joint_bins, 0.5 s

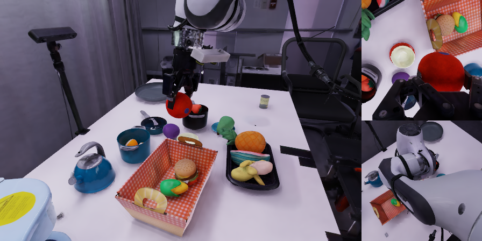R joints -8 30 1 -97 13 131 8, 688 -52 211, 8 17 -98, 39 90 19, 70. Camera 505 507 494, 26 -83 -50, -95 -30 -1

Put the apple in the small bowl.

129 157 123 136 104 146 106 85
